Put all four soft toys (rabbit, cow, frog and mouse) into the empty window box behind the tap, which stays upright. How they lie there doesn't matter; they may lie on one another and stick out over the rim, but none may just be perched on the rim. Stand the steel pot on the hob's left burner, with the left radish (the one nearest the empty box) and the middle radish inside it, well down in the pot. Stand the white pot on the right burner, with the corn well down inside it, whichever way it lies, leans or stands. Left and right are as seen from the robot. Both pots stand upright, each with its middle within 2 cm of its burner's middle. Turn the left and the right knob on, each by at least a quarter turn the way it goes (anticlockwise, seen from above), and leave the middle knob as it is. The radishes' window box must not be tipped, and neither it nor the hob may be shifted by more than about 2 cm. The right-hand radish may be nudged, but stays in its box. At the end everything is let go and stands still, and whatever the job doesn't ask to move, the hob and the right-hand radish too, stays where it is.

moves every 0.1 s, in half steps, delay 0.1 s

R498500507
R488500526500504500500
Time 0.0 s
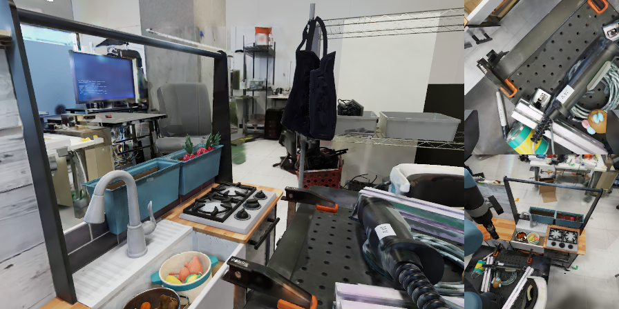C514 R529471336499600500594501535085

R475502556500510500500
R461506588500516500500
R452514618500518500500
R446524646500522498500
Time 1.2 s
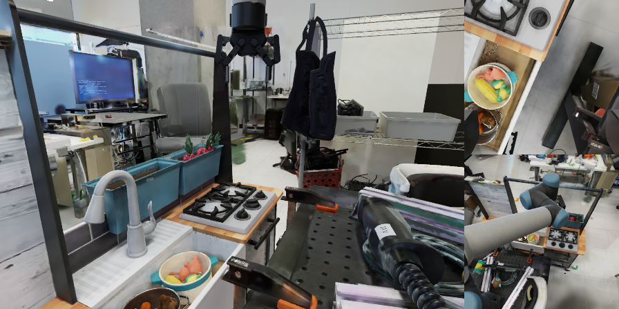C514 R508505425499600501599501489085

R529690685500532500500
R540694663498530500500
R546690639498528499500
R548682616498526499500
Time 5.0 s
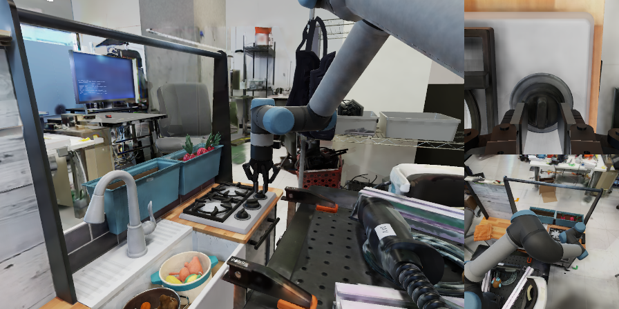C514 R524586470500600500590500457022

R499498502500500500478
R500500500500500500492
R500500500500500500491
R500500500500500500491
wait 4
R500500500500458500491
R500500500500416500491
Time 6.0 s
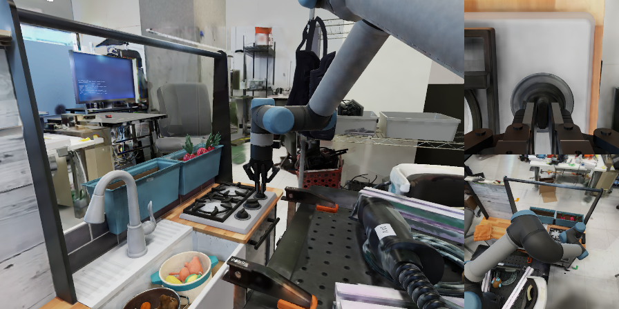C514 R524586470500600500591500459009

R500500500500384500491
R500500500500384500491
R500500500500384500491
R498500500500384500491
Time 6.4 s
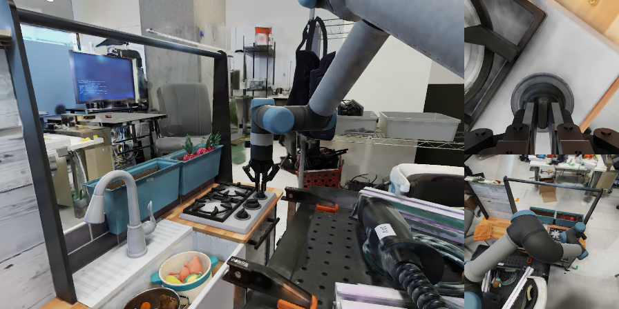C514 R524586470500600500594500533009

R498500500500384500491
R498500500500382500491
R498500499500382500491
R498500499500384500491
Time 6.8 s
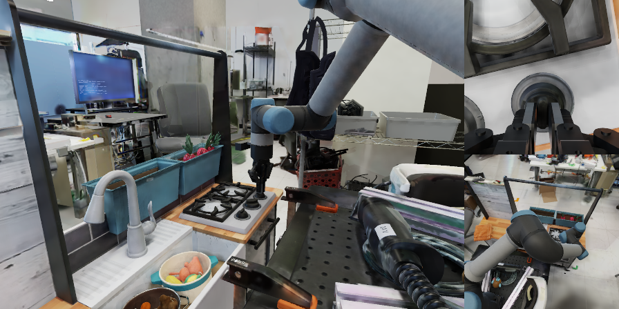C514 R525586470500600500555500583009

R498500499500426500514
R498500499500468500513
R498500499500500500513
R498500499500500500505
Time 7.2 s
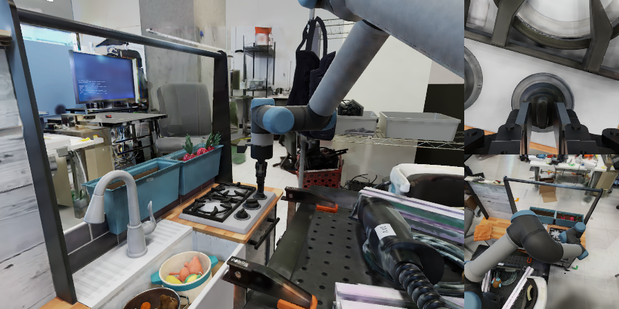C514 R525586470500600500517500599020

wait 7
R500490500
R500482500
R500466500
R498456500
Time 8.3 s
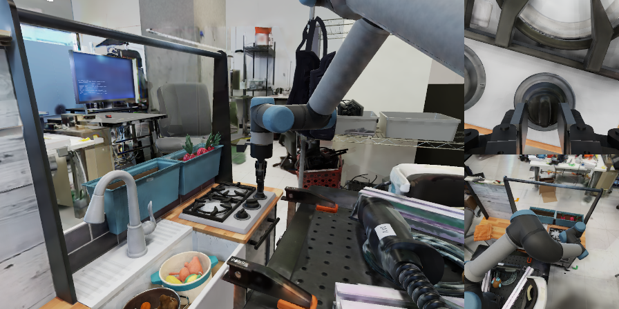C514 R524584470500600500517500599022

R499464502
R499480502
R500492502
R500492502
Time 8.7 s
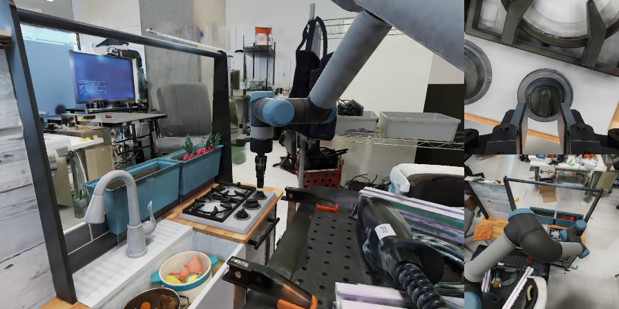C514 R524581470500600500517500599022

R500492502
R500494502
hold
R498498499500498500500
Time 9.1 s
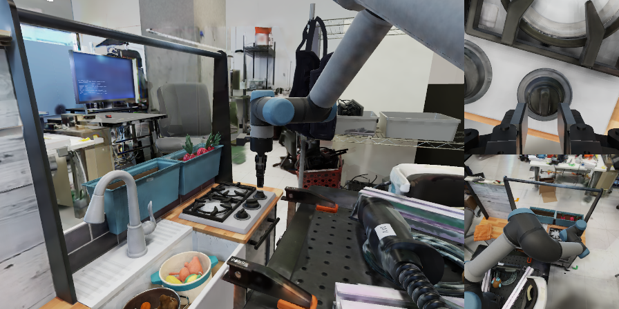C514 R524580470500600500517500599022

R494498491500490500500
R487496483500478500500
R482494470500466500500
R476494461500458500500
R469492452500450500500
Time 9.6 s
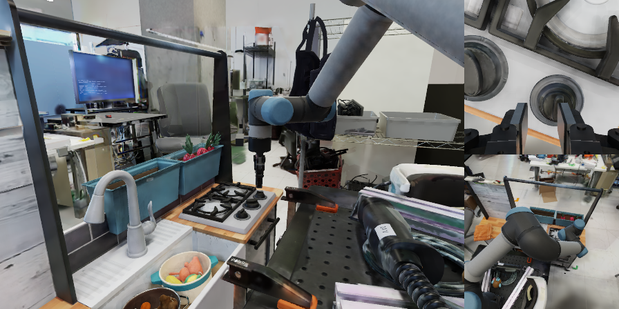C514 R521579465500600500499500600022

R466492449500442500500
R467490442500436500500
R468492438500434500500
R467490434500434502500
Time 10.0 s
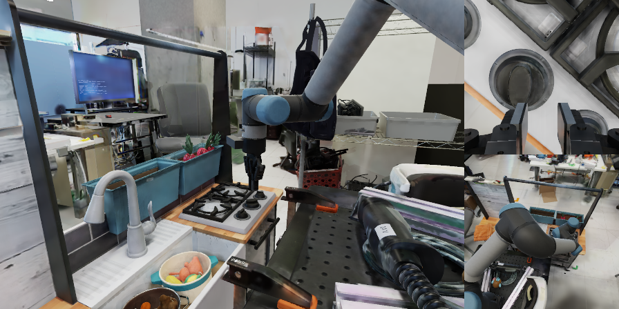C514 R516578455500600500461501592022

R467490434500434502500
R469490436500434500500
R474492439500438500500
R477492444500444500500
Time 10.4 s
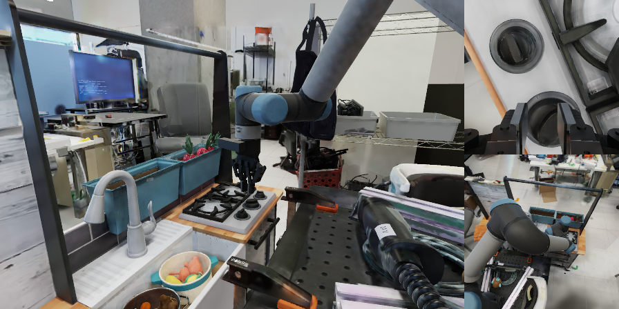C514 R510576443500600499428501569022

R481492449500450500500
R483494459502458500500
R488496468502468500500
R493498481500482502500
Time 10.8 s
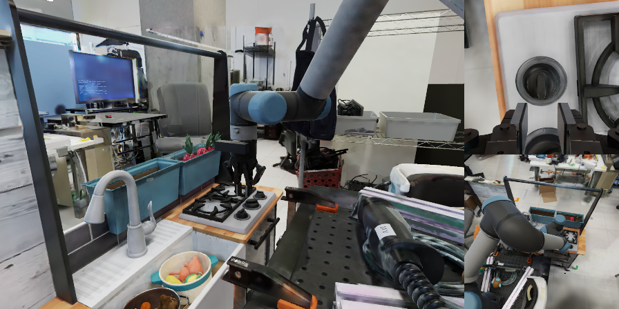C514 R508575436500600500413500549022

R496498493500492500500
hold
hold
hold
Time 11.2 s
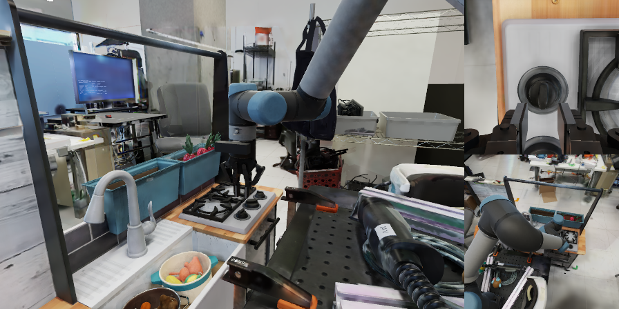C514 R507575434500600500410500544022

hold
R500510500
R500522502
R500532502
R500536502
R502536501
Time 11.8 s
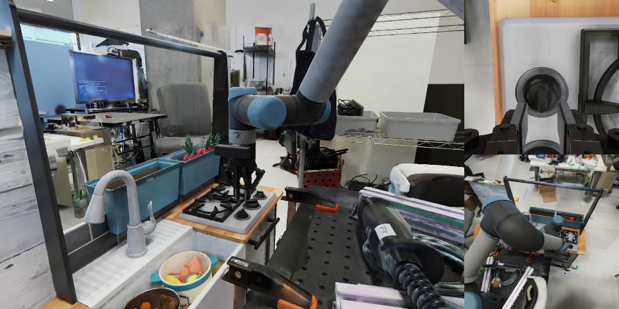C514 R507579434500600500410500544022

R502536501
R502536500
R500534500
R502524500
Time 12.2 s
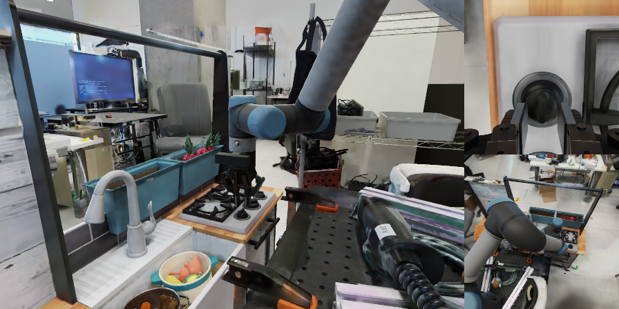C514 R507584434500600500410500544022

R500514502
R502506500500500500478
R502506500500500500478
R501506498500500500479
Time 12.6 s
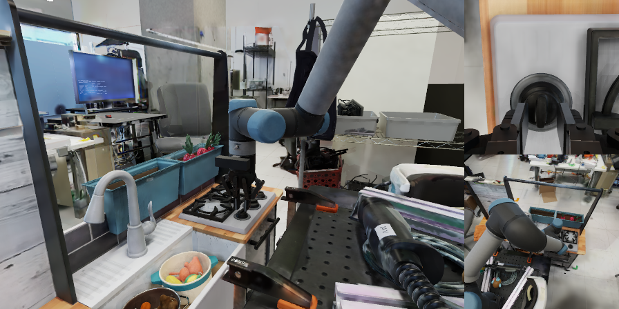C514 R507585434500600500410500544007

R502504500498500500493
R502504500498500500492
R502504500498500500492
R502504500
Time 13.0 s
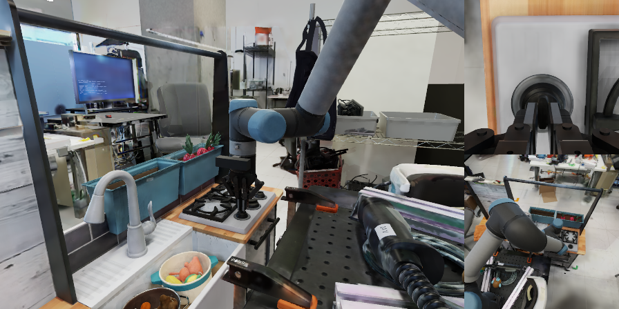C514 R507585434500600500410500543008

R500500500
R500500500
R501496498
hold
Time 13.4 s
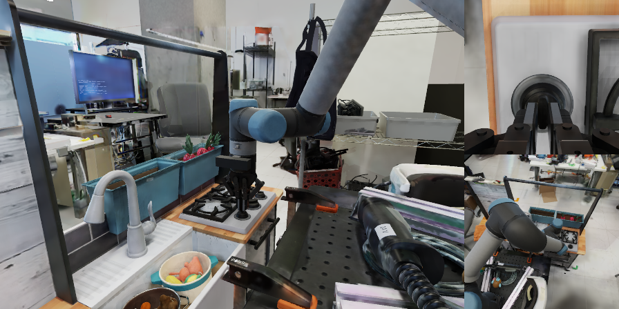C514 R507585434500600500410500543008

hold
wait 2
R500498500500458500492
R500498500500416500492
R500498502500382500492
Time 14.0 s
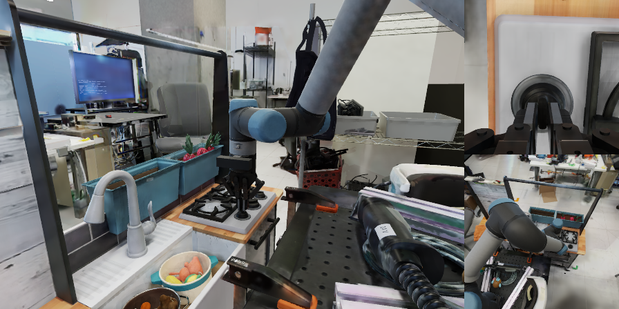C514 R507585434500600499405500531008

R499498502500384500492
R499498502500384502492
R498498500500384502492
R500500500500382500492
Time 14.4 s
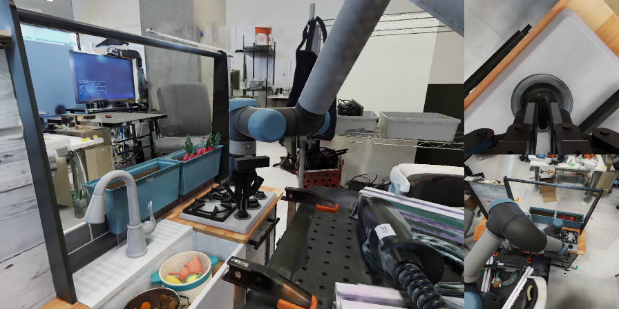C514 R507585434500600499413499450008

R500498500502384500492
R500498500502384500492
R498498500500384500492
R498498500500426500514
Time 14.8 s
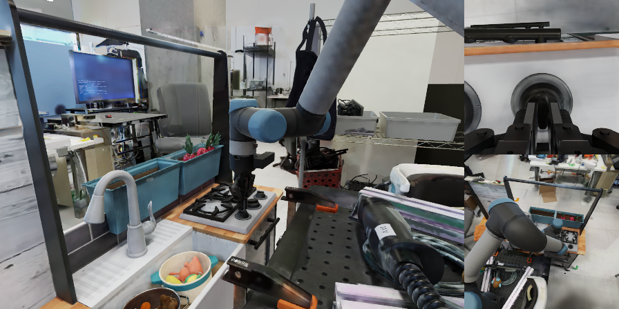C514 R507585434500600500470500405008

R498498500500468500514
R498500500500500500514
R498500500500500500506
hold
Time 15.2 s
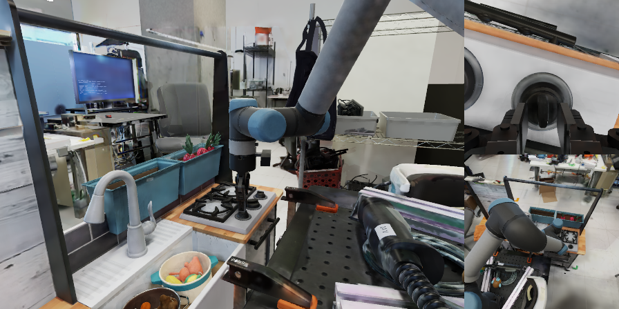C514 R507585434500600500483500401022

hold
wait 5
R500488500
R500476498
R493456489
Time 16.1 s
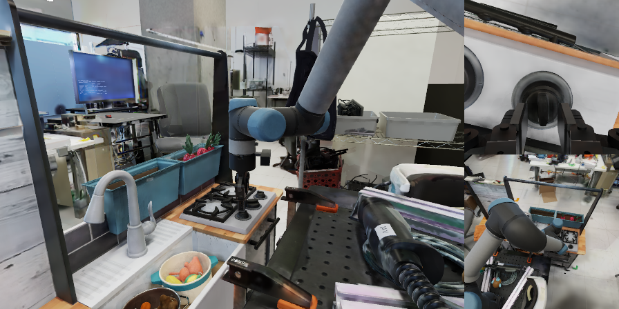C514 R507584434500600500483500401022

R485444481
R479436474500500500519
R477438475500500500519
R485460483500500500519
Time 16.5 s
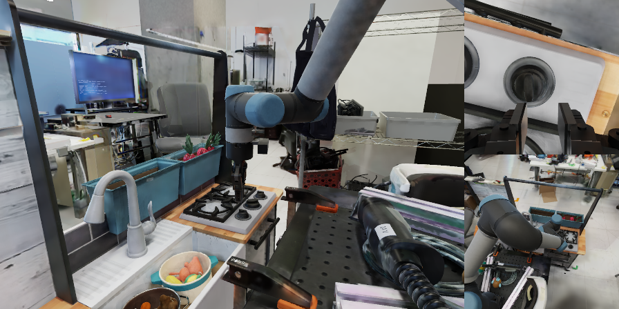C514 R505575431500600499483499401029

R494480493500500500506
R502496500
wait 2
R500496500
hold
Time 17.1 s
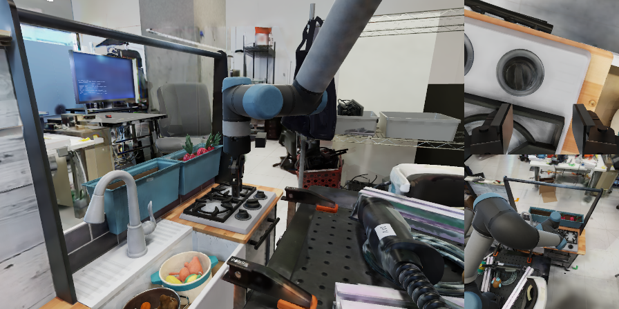C514 R503571429500600499483499401041

R490508492503492497500
R463532470508472492500
R428562436515444480500
R401588402521418470500
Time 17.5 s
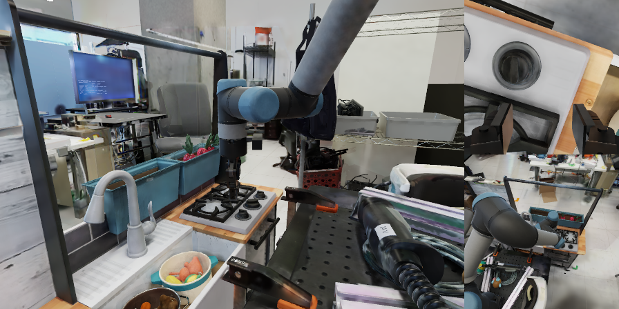C514 R499574426504600503493503400041

R390600375526404464500
R393598364526402463500
R408584365524412463500
R429566384521428468500
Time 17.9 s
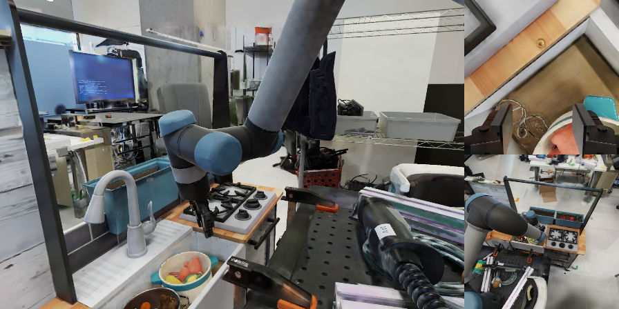C514 R480590405517595525550513415041

R457542420515452480500
R482522463506478490500
R497510488501494498500
R501508498
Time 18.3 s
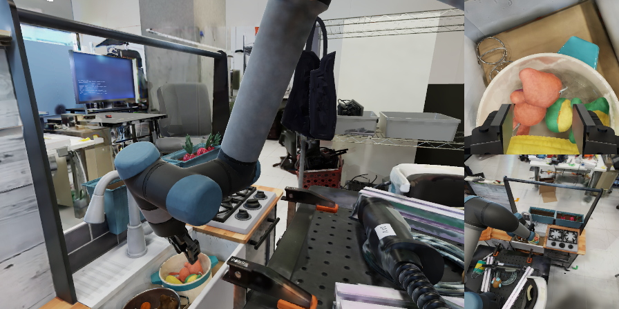C514 R473596392520590538573512433041

R501506498
R501506498
R501506498
R501506498
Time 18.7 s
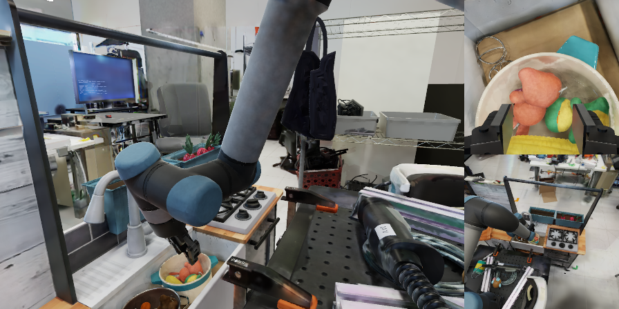C514 R473596392519590538573513433041

hold
hold
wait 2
R503510503
R504518509501498498500
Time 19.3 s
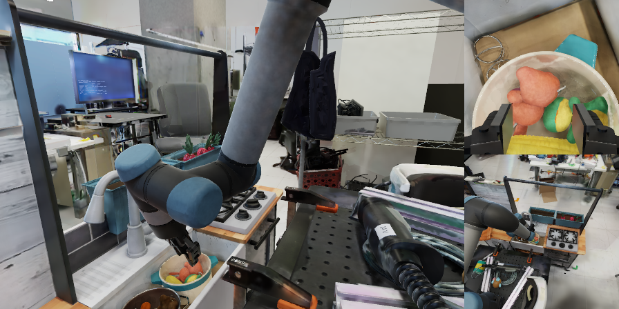C514 R473597392519590538573512433041

R507526513503498495500
R508526515503498495500
R508528515503498497500
R506528515
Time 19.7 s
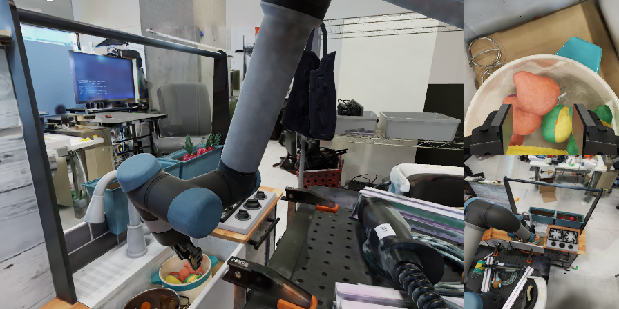C514 R474602394521589539574511434041

R506528515
R508526515
R508526515
R508526516
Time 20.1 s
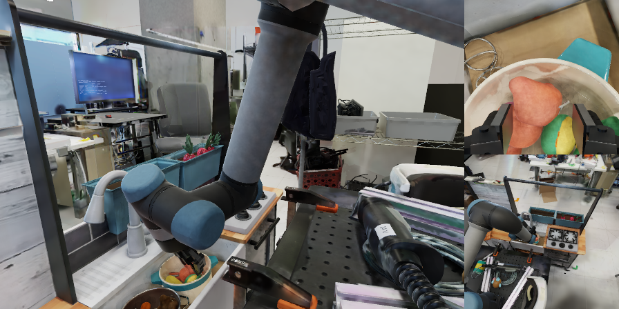C514 R475607396521589540575512435041

R503516512
R502508508
R502502501500500498460
R502502501500500498460
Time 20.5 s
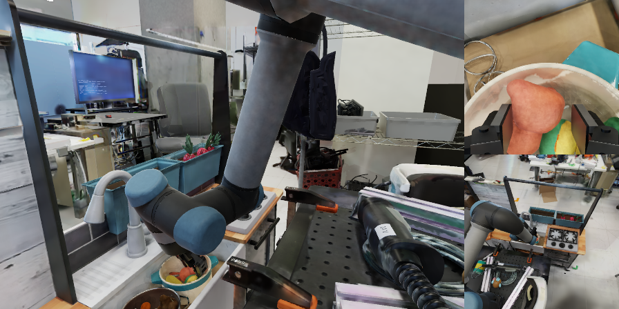C514 R476609397521589541575512435041

R502502500500500498460
R502502500500500500474
R502504500500500500481
R502504500500502500481
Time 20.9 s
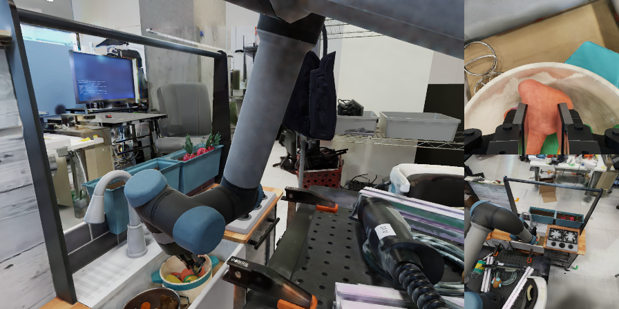C514 R476609398521589541575512435019

R502502500500502500481
hold
hold
hold
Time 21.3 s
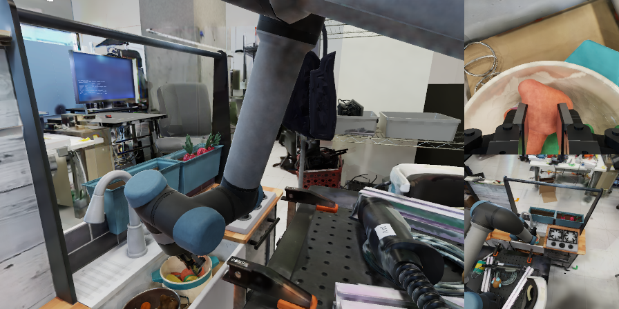C514 R476609398522589541575512435019

hold
R504496499500514500490
R506488499502530500490
R508482498502542500490
R506478499504542499483
R504478499504540499490
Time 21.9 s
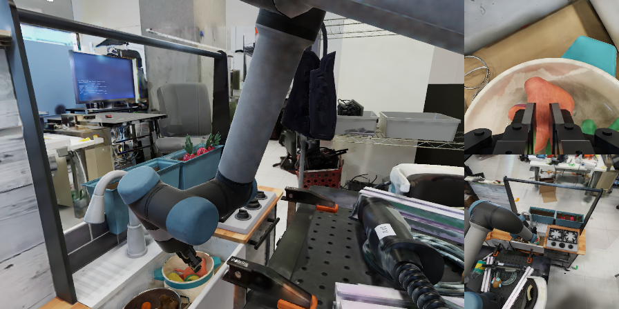C514 R477607397530588536559512420001

R502476500504540499500
R498466500502526501500
R494456501502512501500
R492438502
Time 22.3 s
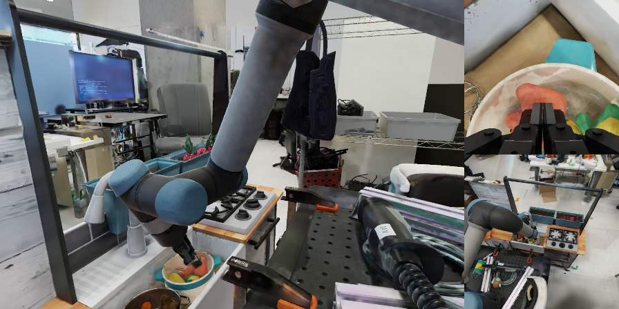C514 R477603397537587532545513411001

R492426502
R495414497
R495412497
R497440497
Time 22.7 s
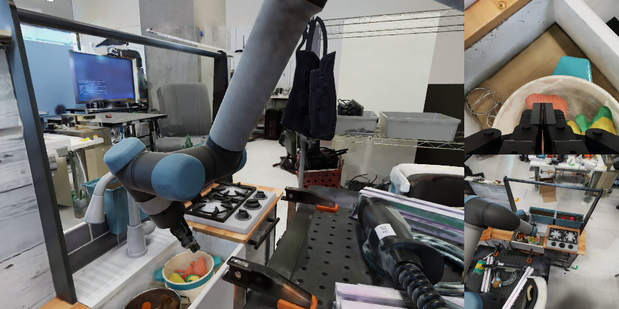C514 R477592396537587532544514411001

R496470499
R498492500
R498494500
R498494500
R498494500
R498494500
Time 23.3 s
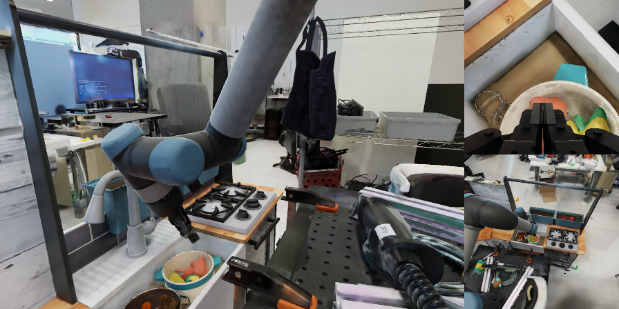C514 R477587396537587532544514411001

hold
hold
hold
hold
R498510499500492498540
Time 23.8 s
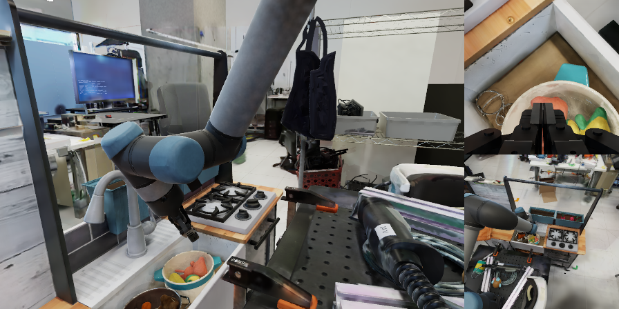C514 R476586396537587532544514411001

R497518495500484498540
R499518494500486498540
R500518494498488499530
R500520494497488497517
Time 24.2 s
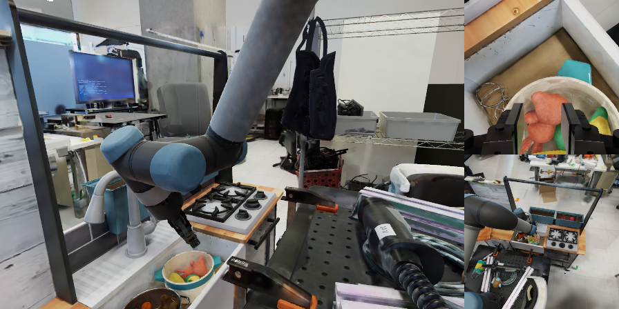C514 R476588396534587535551514415039

R500524494497484497505
R500524494499486496500
R500522494499486496500
R500522494499488496500
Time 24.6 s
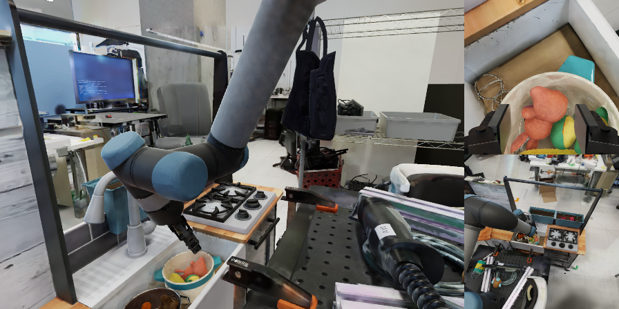C514 R475590395533587537558512419044

R502520493499488496500
R503516495500494498500
R503516495500494498500
R503516497500494498500
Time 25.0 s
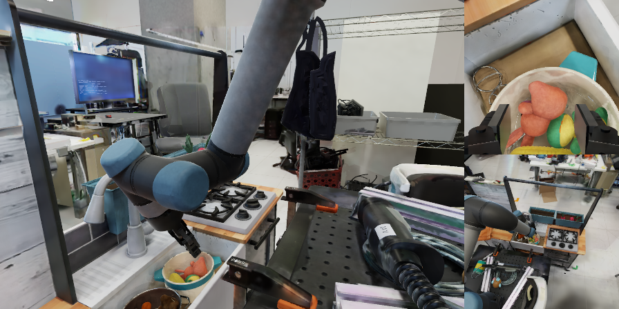C514 R475592394531587539563512423044

R503518495498492499500
R503516495498492499500
R503516495500494498500
R503516497499494496500
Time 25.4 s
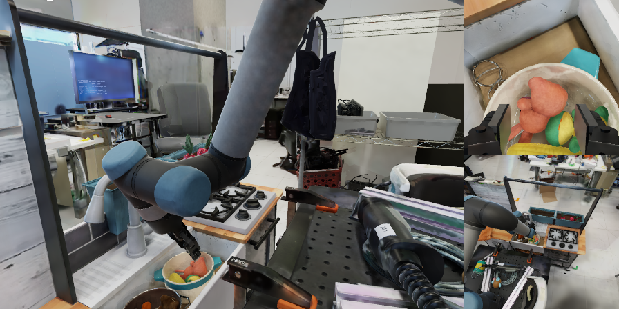C514 R474594394530587539566511426044

R503514497499494496500
R503512497
R503510497
R503512497500496498500
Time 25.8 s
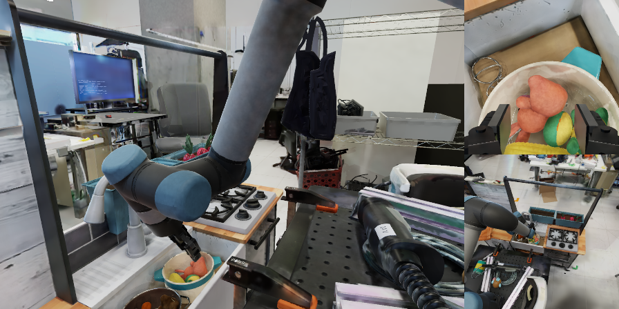C514 R474595394530587540568510428044

R501512496
R503514495500494498500
R503514495
R503514497500494498500
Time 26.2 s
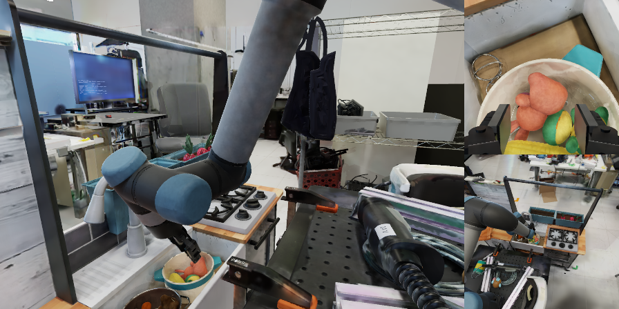C514 R474596393529587541570510429044

R501512498
R501512498500494498500
R503512497
R503512497
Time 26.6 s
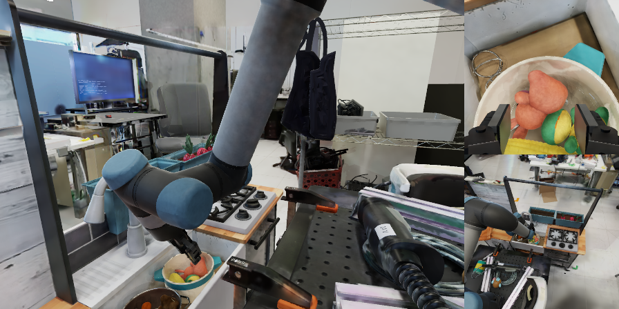C514 R474597393528586542572510431044

R503510497
R503510497
R502508500
R502508500
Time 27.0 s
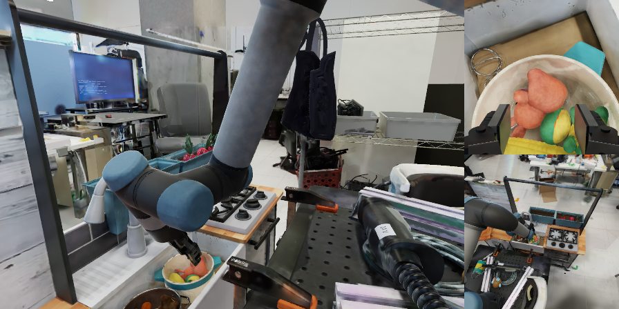C514 R474597393528586542572510432044

R502504500
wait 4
R500502500
R500504502
R500506502500500498500
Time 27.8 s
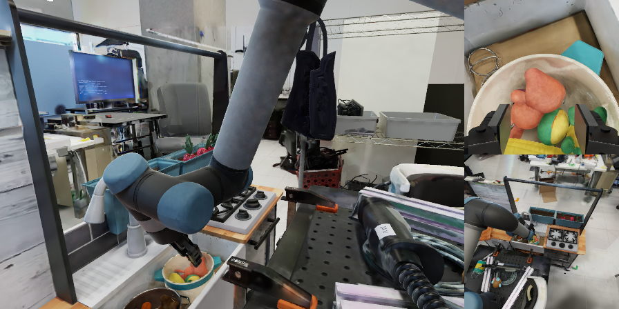C514 R475598393528586542573509432044

R500504502500502498500
R501504504
R503504503501504498500
R503506503
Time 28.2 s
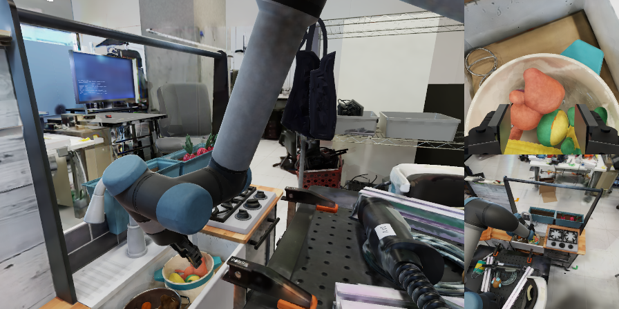C514 R475599393530586541572508431044

R503504503
R500504502500502498500
R500504502
R501506504501504498500
